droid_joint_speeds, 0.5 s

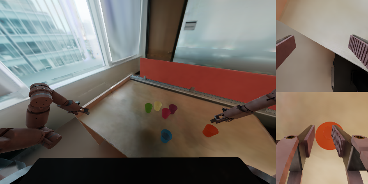R joints -34 -16 18 -109 108 56 15, 376 -566 158, 22 13 -97, -4 -99 -14, 29. L joints -112 -74 101 -141 -31 136 -51, 439 437 161, 29 -2 -96, 1 -100 2, 81. Torso joints 54. Base. Camera 56 2 675, 79 0 -61, 0 -100 0

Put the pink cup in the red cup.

[0.07, 0.28, 0.03, 0.08, -0.18, 0.14, 0.27, 0.63, 0.00, 0.00, 0.00, 0.00, 0.00, 0.00, 0.00, 0.00, 0.000, 0.000, 0.000, 0.000]
